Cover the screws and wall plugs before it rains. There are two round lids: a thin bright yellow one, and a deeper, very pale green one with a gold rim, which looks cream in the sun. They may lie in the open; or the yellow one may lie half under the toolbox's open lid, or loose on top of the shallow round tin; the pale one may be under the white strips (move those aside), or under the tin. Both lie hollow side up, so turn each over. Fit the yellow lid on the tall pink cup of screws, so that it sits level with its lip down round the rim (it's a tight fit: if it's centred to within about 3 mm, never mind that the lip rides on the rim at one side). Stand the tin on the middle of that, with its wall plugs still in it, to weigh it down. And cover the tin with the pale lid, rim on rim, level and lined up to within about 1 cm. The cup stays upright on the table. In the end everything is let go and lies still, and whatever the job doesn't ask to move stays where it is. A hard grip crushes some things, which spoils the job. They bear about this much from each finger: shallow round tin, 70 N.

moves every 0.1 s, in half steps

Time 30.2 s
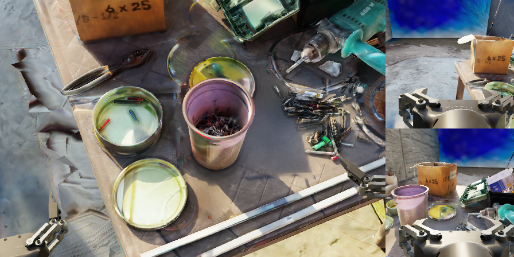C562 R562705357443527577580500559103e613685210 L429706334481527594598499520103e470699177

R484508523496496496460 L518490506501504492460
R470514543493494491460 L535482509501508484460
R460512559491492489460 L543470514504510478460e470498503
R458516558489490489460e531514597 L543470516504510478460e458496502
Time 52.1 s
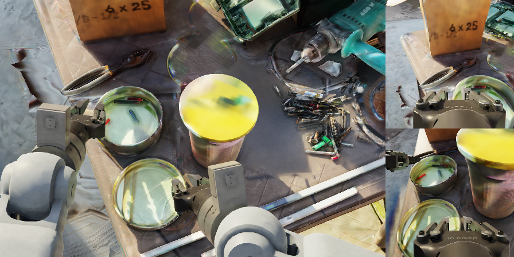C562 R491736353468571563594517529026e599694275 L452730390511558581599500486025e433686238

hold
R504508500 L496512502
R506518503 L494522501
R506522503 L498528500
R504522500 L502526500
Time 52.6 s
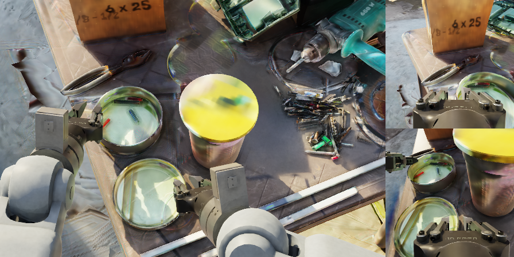C562 R491739353468571563594517529026e600694275 L450733390511557581599501487025e433685239

R500516500e507492513 L506520501e490492503
R500514500e506490517 L504516498e484488502
R502506502500500500474 L498508500500500500475
R500504502500502500474 L498504500500500500475
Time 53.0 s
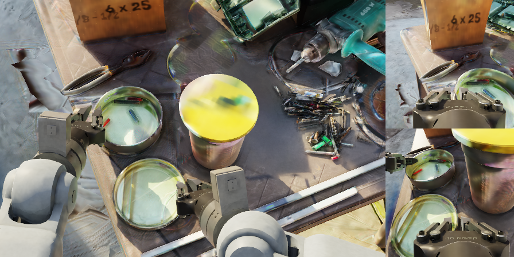C562 R492741353468571563594517529011e601693276 L451736390511558581599500486011e431684239

R500502500500500500483 L502502500500500500484
R498500500
R503476492 L502476500
R507452485 L504450500
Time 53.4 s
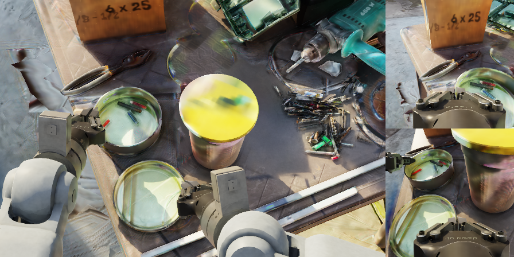C562 R492739352468572562594517529004e603692276 L451735389511559580599500486006e430684239

R515422465506494505497 L506408503e468476501
R523412448509488509497 L506382505504504500496e457466506
R533420429511480511497e599454489 L508374505506508503496
R534426421513476511497e614438487 L512378505504508500496
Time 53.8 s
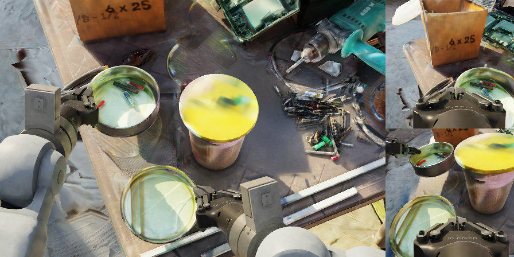C562 R498724342459566563590519539004e617685274 L452715389513558580599500484006e423677240

R547432426513474511497 L518382502502508498496
R554430435513474513497 L520380500504510502496
R572428479515476511497 L551402491504510504496
R576428507513474511497 L578422485502510502496e464432523
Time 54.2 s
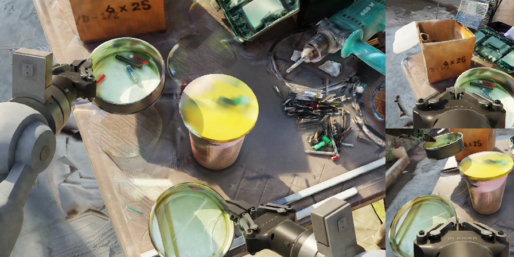C562 R510711332442556559579523557004e641662272 L457695388517558580598500480006e412663244

R571442537513480507497 L592458481502510500496e484460521
R556456541512482505497e554366507 L578478483502508502496
R548466541510484505497 L574498481500508500496
R554468547510486505497 L580498483502508498496
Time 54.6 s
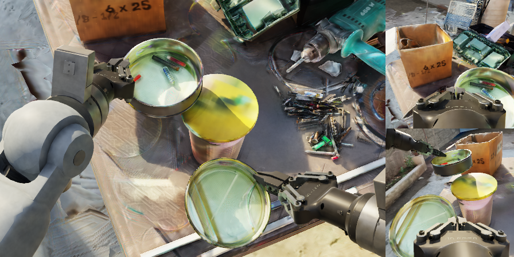C562 R521701340431548554569523568004e653633275 L472691385520558579597500475006e412659247

R552470549510484505497 L580504481500506498496e504488518
R553470551512484505497 L580506479500506500496e502478524
R553472551512486505497 L576502483502508502496
R554472549510486505497 L578506483502508500496
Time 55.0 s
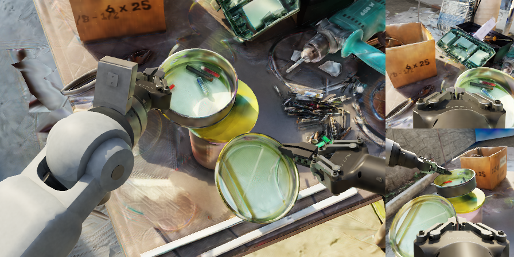C562 R530695348422540548559521577004e654612278 L486693382523558578596501471006e413657251

R554470549510486505497 L576512483500506498496
R555472551510486505497 L547508488e500476520
R553472551510486505497 L521500494e484458517
R551472551510486505497 L496492502
